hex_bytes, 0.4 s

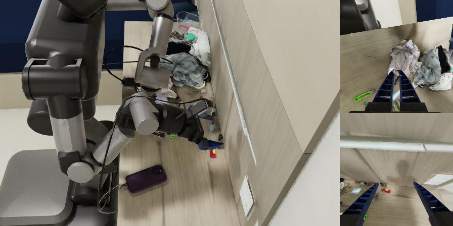R 151 888 657, 82 54 18, 21 1 -98, 102. L -84 1045 974, -8 86 50, 17 -48 86, 12. Camera 1149, 0 77 64, 100 0 0

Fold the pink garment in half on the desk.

80080080080080080000087487A7B683D7B4996FFF
